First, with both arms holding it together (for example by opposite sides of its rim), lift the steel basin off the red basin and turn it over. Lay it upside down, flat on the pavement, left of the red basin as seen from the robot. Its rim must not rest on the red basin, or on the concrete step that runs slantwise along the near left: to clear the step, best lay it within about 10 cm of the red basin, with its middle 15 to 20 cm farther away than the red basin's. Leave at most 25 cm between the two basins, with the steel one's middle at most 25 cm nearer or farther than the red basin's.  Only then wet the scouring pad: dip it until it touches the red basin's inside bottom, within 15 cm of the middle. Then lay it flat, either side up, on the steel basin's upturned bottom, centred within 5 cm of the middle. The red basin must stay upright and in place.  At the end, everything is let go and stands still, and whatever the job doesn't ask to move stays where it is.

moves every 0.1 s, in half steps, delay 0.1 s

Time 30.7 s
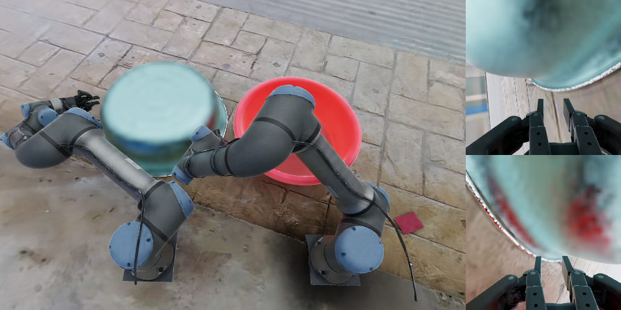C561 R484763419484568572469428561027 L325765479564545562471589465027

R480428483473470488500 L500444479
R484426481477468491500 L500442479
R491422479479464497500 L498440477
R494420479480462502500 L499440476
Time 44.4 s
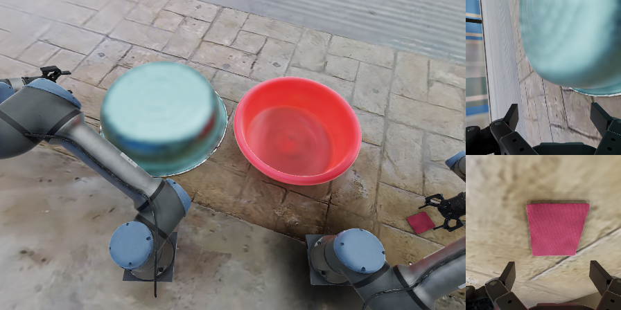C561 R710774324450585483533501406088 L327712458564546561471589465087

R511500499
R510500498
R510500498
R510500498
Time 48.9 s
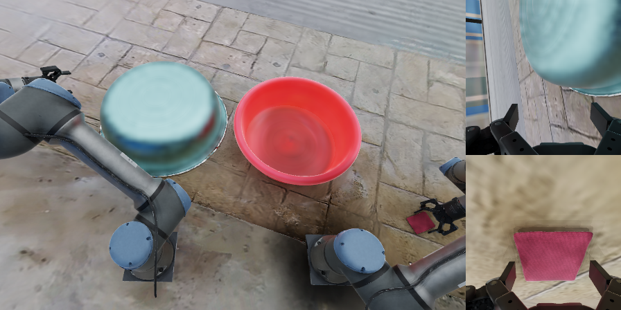C561 R711784322450585482533500406080 L327712458564546561471589465087

R500500503500500500460
R500500503500500500460
R499500502500500500460
hold
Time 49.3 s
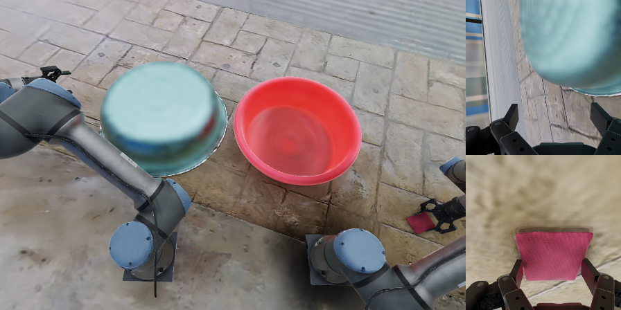C561 R711784322450585482533500406072 L327712458564546561471589465087

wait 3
R499486502
R499472502
R500474500
R502488501
hold
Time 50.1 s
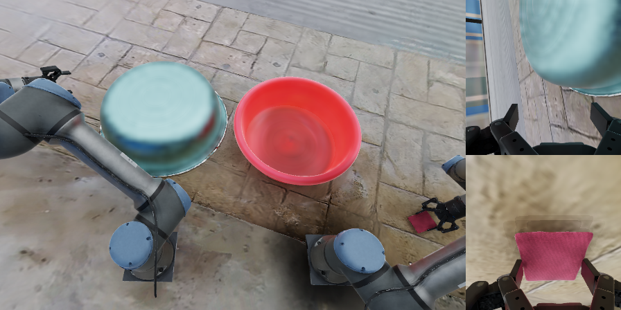C561 R711781322450585482533500406072 L327712458564546561471589465087

hold
R476476519
R451456539500502497490
R428436557500504497490
R424434561501506496490
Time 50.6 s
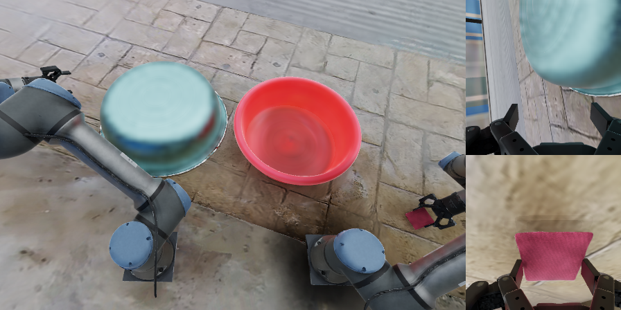C561 R705776327450585482533500405072 L327712458564546561471589465087

R420430563
R420430563503504497490
R420430563500504497490
R420432563501506496490
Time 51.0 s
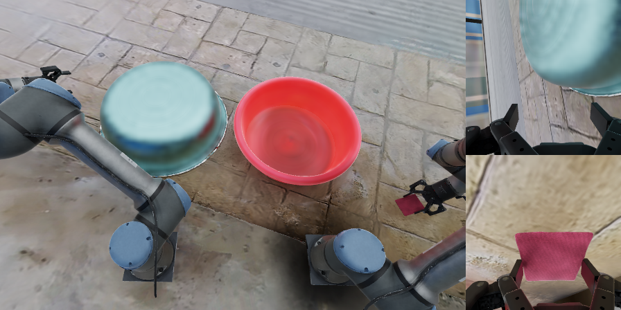C561 R690764338451586484530500405072 L327712458564546561471589465087

R420432563
R420432560503504497490
R418430562501504498490
R417430561500506497490
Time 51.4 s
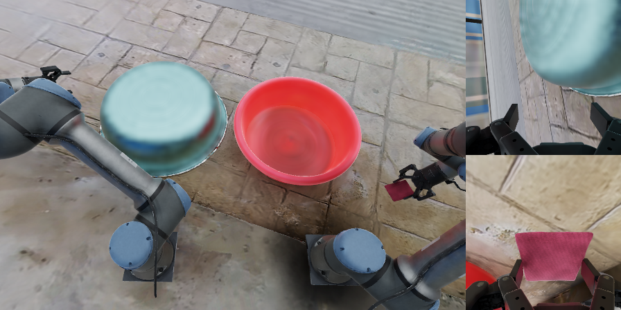C561 R675752349452587486527500404072 L327712458564546561471589465087

R418430562
R418432559500504497490
R417432561501504498490
R417432561503504497490
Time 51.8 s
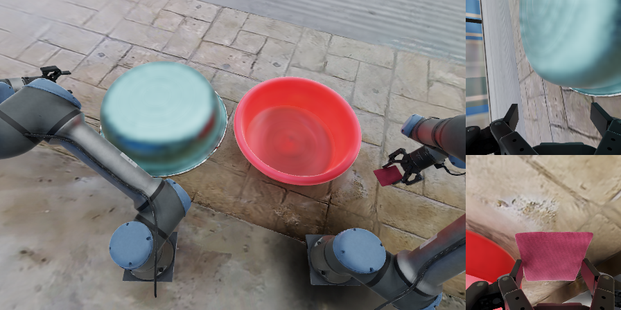C561 R660739361453587488524499403072 L327712458564546561471589465087

R418430562500504497490
R418432559500504497490
R417432561500504497490
R417432561503504497490
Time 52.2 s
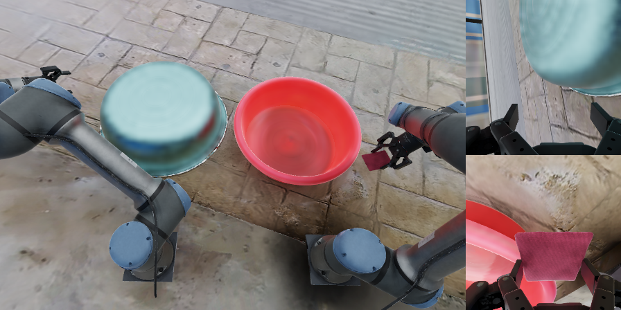C561 R644727372454588489522499402072 L327712458564546561471589465087

R417430561501504498490
R420430560501506498490
R418430562
R417430561501504496490
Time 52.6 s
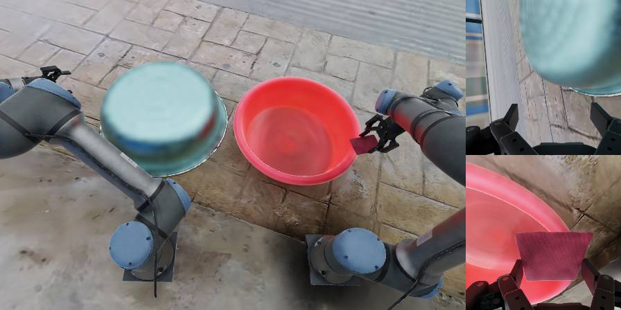C561 R629714383455589491519499402072 L327712458564546561471589465087

R448454540
R479480516
hold
hold
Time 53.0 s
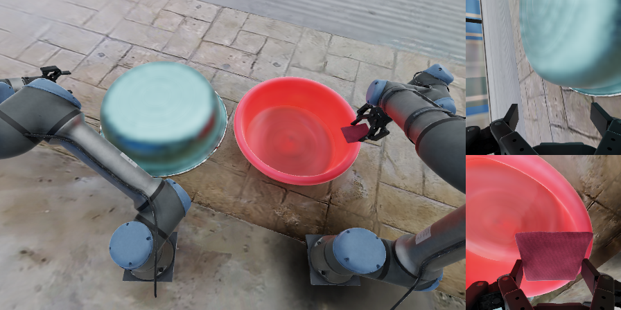C561 R620707390456590492517499402072 L327712458564546561471589465087

R500506506
R492526522500502497490
R477554546498506493490
R457582569498508490490
R441606581496510489490
R426626587498512487490
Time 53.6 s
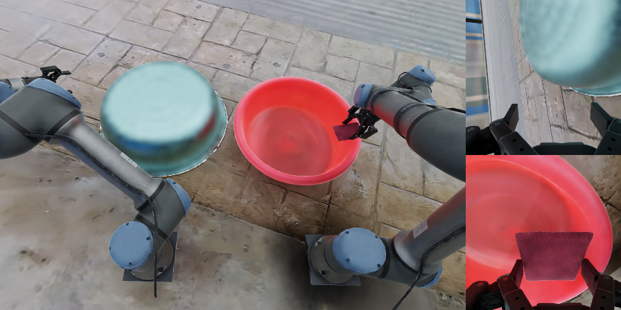C561 R615718399460591493514498401072 L327712458564546561471589465087

R412640585498514487490
R400646578500514487490
R393648567502514488490
R391642551502516488490
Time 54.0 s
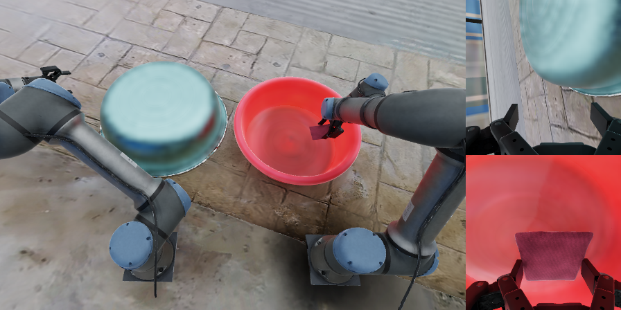C561 R599743414467594496505497400072 L327712458564546561471589465087

R395634537502516491490
R404618523502514494490
R419598515503510497490
R437574507503508497490
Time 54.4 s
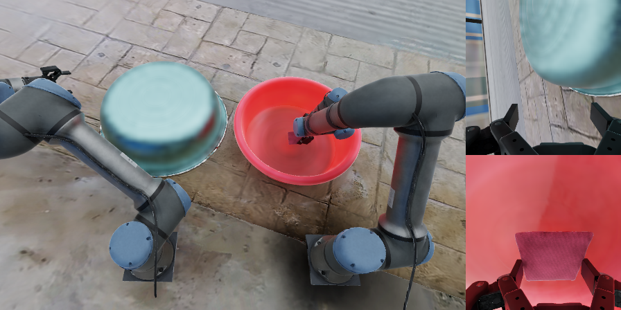C561 R580767421471596500495499400072 L327712458564546561471589465087

R462546502501506498490
R484520500
R498506499
hold
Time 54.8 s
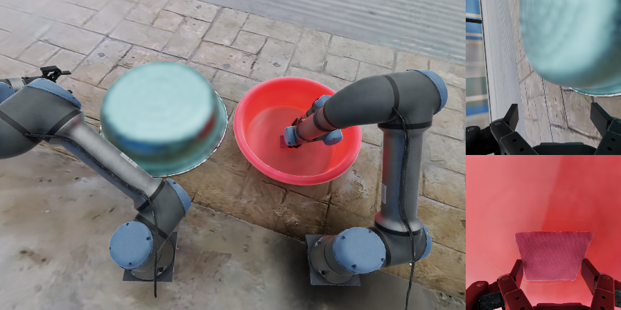C561 R574775422472596502492500400072 L327712458564546561471589465087

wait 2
R499512502
R499524502
R499526502
R498524499
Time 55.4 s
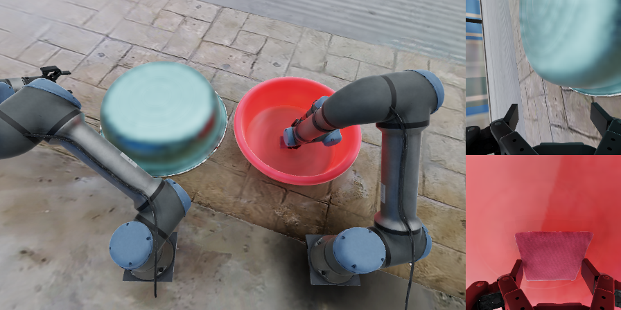C561 R574777422472596502492500400072 L327712458564546561471589465087

R500522500
R500518500
R499512502
R499506502
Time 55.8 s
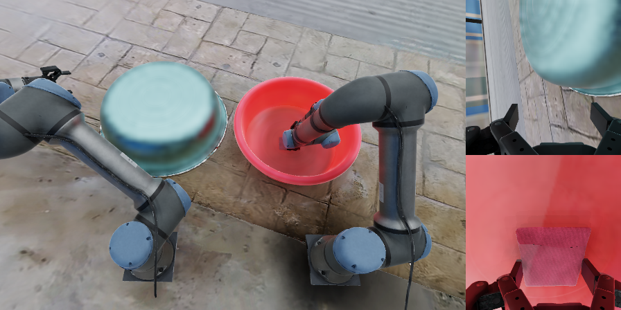C561 R574781422472596502492500400072 L327712458564546561471589465087

hold
R500488500
R500476500
R497438500
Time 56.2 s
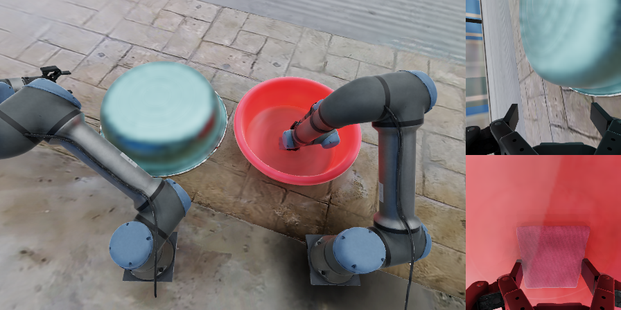C561 R574781422472596502492500400072 L327712458564546561471589465087

R493408502
R482382506502502501490
R475378508
R461376512502504504490
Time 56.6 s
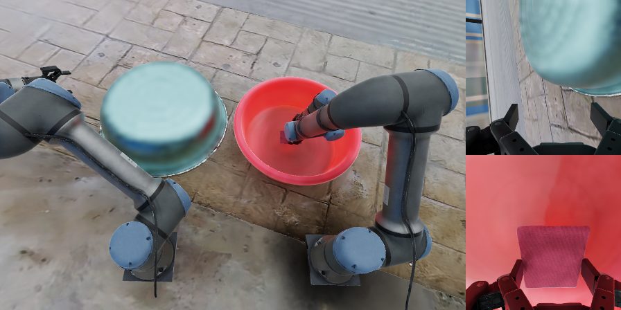C561 R572764422472596502491500400072 L327712458564546561471589465087

R453378512500504506490
R440384518502506507490
R435388518502506507490
R427394522502508510490
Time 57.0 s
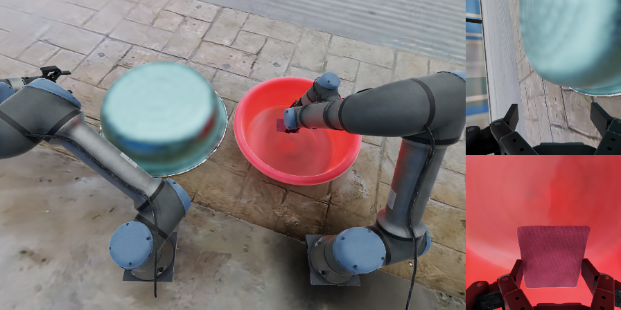C561 R563743425469595504488500401072 L326712458564546561471589465087

R421396522502508510490
R414402524502508510490
R410406526502508510490
R406412527501510511490
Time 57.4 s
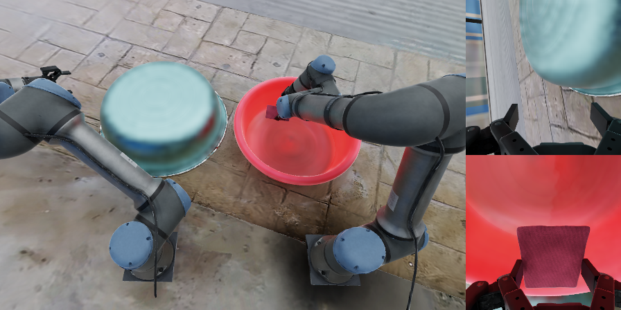C561 R548724429464593506483500401072 L326712458564546561471589465087

R404416526501510511490
R437446515502506507490
R474476506
hold
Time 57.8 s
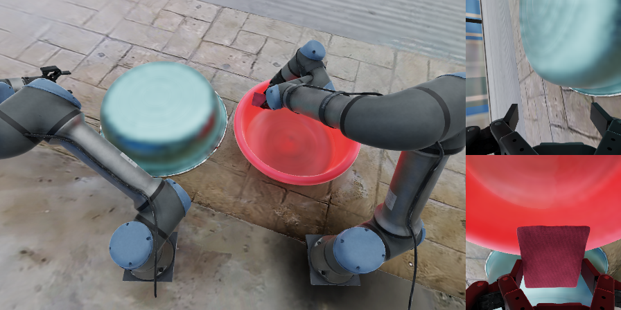C561 R534712433459591509478500402072 L326712458564546561471589465087

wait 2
R495498506
R473498522
R441498547500502500490
R408502568500504500490
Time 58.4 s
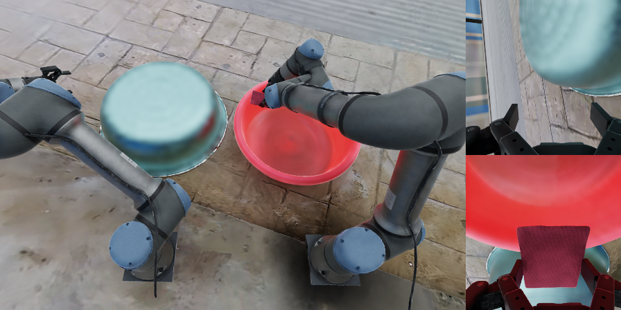C561 R531712435459590510478500402072 L326712458564546561471589465087

R378504582502506501490
R351510589503506503490
R326514591503506503490
R307520585502506504490
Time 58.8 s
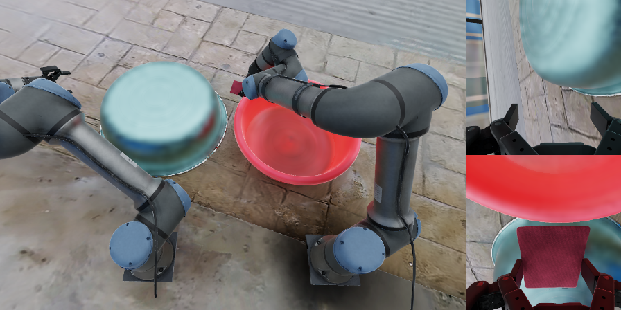C561 R507712451458590513475502403072 L326712458564546561471589465087

R290526574502506504490
R280532557502506507490
R276538541502506507490
R282542522501508508490
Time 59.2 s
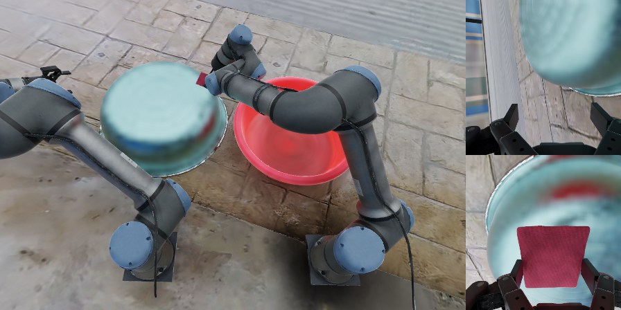C561 R468716464455588516471503404072 L326712458564546561471589465087

R292546504501508508490
R306546487501506508490
R327544478499504507490
R352540471499504507490
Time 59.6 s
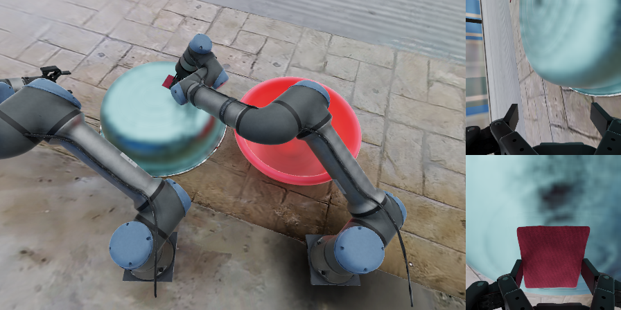C561 R430723464451585519467502406072 L326712458564546561471589465087

R381536470500504506490
R414528471499504504490
R447518482
R478510492
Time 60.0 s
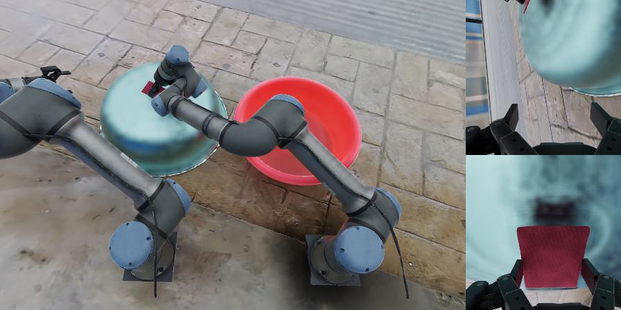C561 R409728459448583520465500406072 L326712458564546561471589465087

R496506499
R500504500
R501506498
R501506498
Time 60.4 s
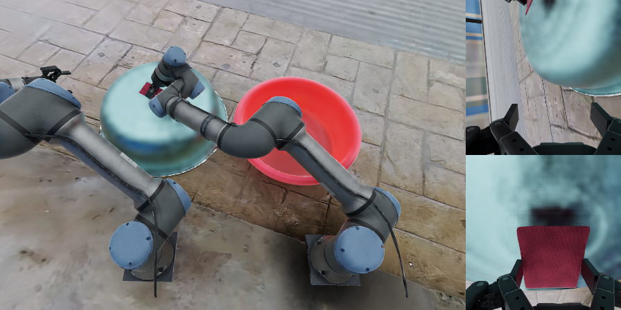C561 R407729459448583520464500407072 L326712458564546561471589465087

R501504498
hold
hold
R500512500
R500524500
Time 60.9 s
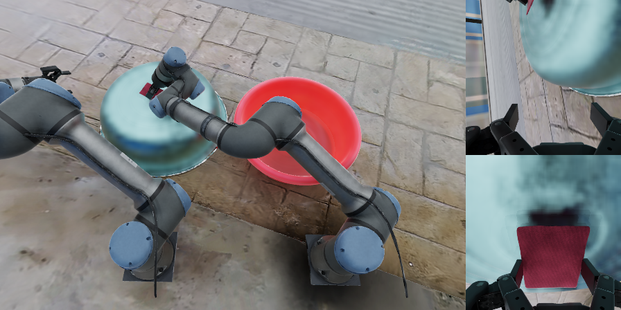C561 R408730459448583520464500407072 L326712458564546561471589465087

R500524500
R500522500
R500520500
R500514500500500500516
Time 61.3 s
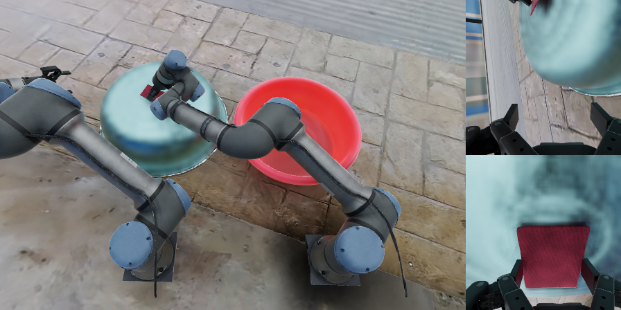C561 R407733459448583520464500407072 L326712458564546561471589465087

R500508500500500500516
R503504500500500500516
R501504498500500500512
hold
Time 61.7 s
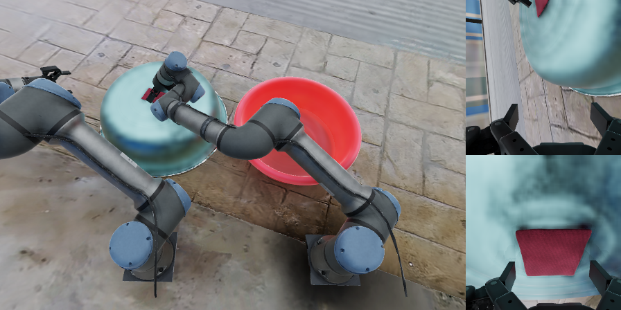C561 R407735459448583520464500407088 L326712458564546561471589465087

R499496502
R499496502
hold
hold
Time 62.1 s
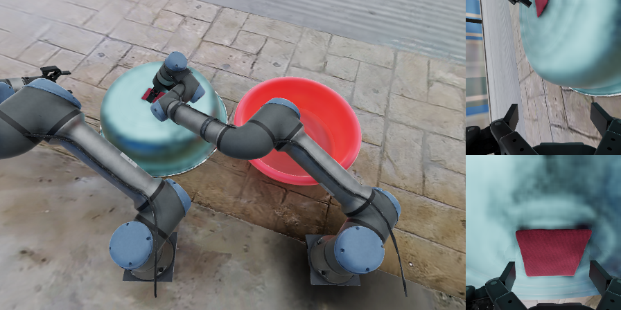C561 R407734459448583520464500407088 L326712458564546561471589465087

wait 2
R508464494
R513426488
R526390475
R534386466
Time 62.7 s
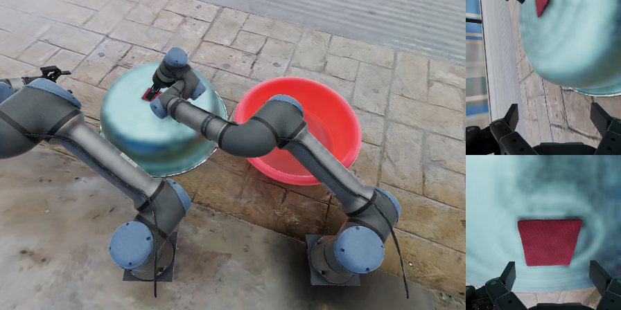C561 R409727457448583520464500407088 L326712458564546561471589465087

R546390452
R550394448
R534432463
R513468485
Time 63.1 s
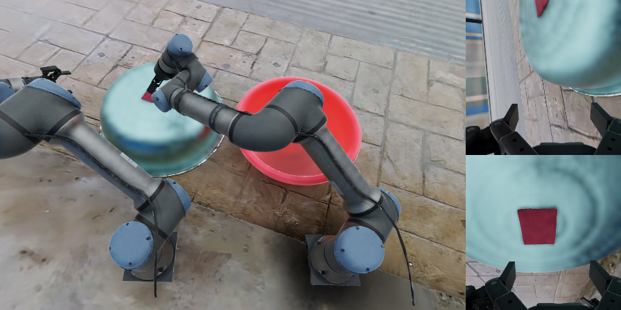C561 R417708449448583519464500407088 L326712458564546561471589465087

hold
hold
hold
hold
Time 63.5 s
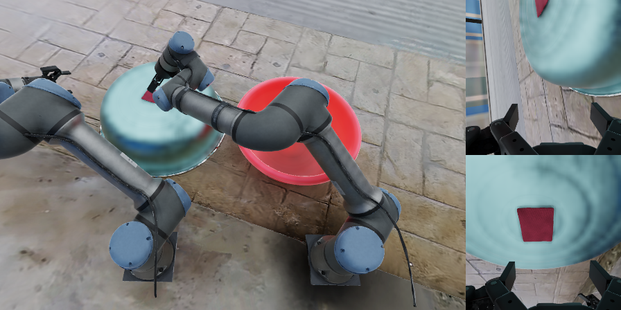C561 R418706448448583520464500407088 L326712458564546561471589465087

hold
hold
hold
hold
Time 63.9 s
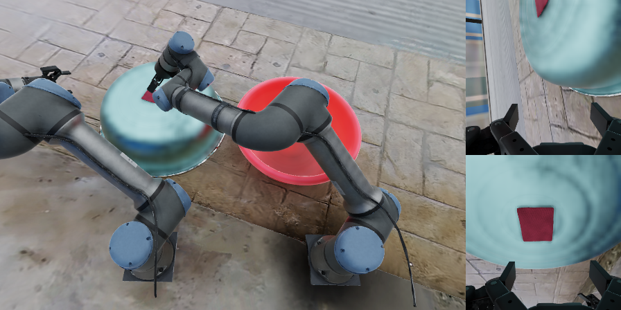C561 R418706448448583520464500407088 L326712458564546561471589465087

hold
hold
hold
hold
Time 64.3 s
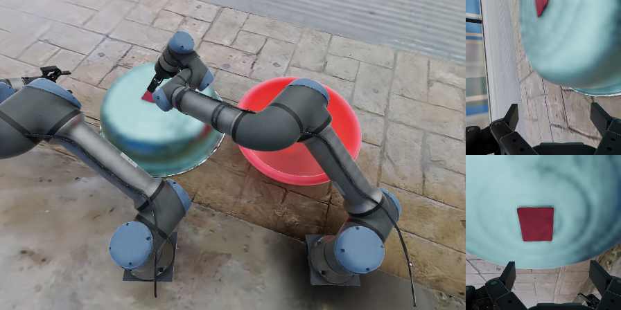C561 R418706448448583520464500407088 L326712458564546561471589465087

done
